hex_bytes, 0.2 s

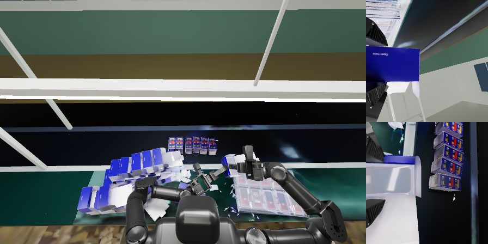R 328 946 530, -22 79 57, 98 15 16, 56. L 278 986 533, 83 6 56, 21 -96 -21, 55. Camera 1177, 0 72 70, 100 0 0

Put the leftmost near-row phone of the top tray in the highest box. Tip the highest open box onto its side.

8757F57207FE78A7F463A8008008008008008007AC
